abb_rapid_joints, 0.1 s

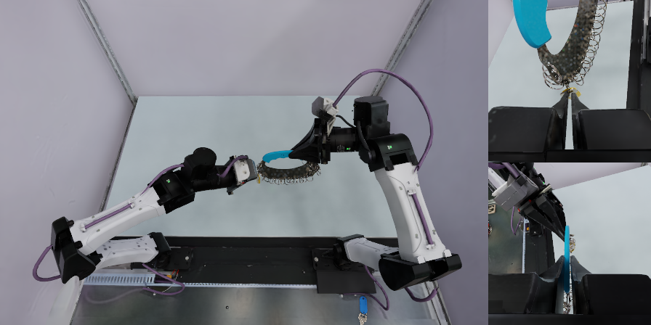R joints 12 67 85 -55 -66 -24, 194 -106 391, 12 96 -25, 98 -16 -15, 7. L joints -54 61 53 -11 16 22, 185 -4 282, 32 -90 -31, -93 -23 -28, 3. Camera -184 8 967, 52 2 -86, 1 -100 -1
T_ROB_R: MoveAbsJ [12.3,66.5,85.3,-54.5,-66.3,-24.2], vmax, fine, tool0;
T_ROB_R: g_MoveTo 6.5;
T_ROB_L: MoveAbsJ [-53.8,61.3,53.1,-10.9,15.9,22.2], vmax, fine, tool0;
T_ROB_L: g_MoveTo 2.9;

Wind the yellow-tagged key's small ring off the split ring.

T_ROB_R: MoveAbsJ [12.5,66.5,85.2,-54.5,-66.4,-24.3], vmax, fine, tool0;
T_ROB_R: g_MoveTo 0.0;
T_ROB_L: MoveAbsJ [-50.0,59.6,50.3,-7.0,24.2,20.4], vmax, fine, tool0;
T_ROB_L: g_MoveTo 0.0;
